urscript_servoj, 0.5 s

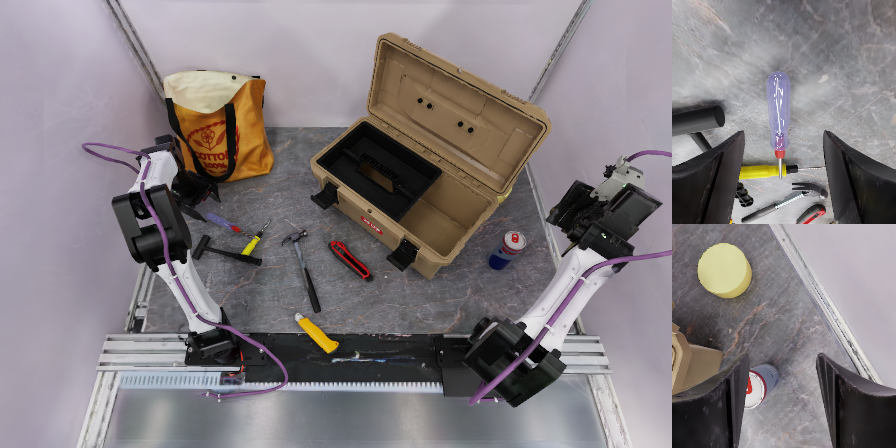R joints -45 59 59 -37 -18 -5, 251 -475 244, 77 -31 -55, -44 -89 -12, 56. L joints 19 116 91 -58 1 -44, 379 407 64, 12 3 -99, 88 -46 9, 61. Camera -166 9 954, 49 3 -87, 1 -100 -3
servoj([-0.7922, 1.0282, 1.0369, -0.6395, -0.3132, -0.0853]) # right
rq_move(82) # right
servoj([0.3365, 2.0288, 1.5915, -1.0038, 0.0216, -0.7596]) # left
rq_move(66) # left

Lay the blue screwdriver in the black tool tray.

servoj([-0.8466, 0.9358, 1.0318, -0.7544, -0.2561, -0.1508]) # right
rq_move(79) # right
servoj([0.3332, 2.0294, 1.5969, -1.0144, 0.0176, -0.7593]) # left
rq_move(69) # left
